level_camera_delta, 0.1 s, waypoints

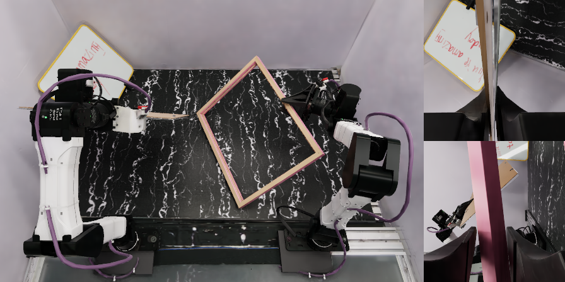R 242 722 576, -89 8 46, 4 99 -11, 36. L -293 602 446, 8 79 61, -7 61 -79, 5. Camera 957, 0 86 51, 100 0 0

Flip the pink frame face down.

R530510510517498488501 L499499500501499500495
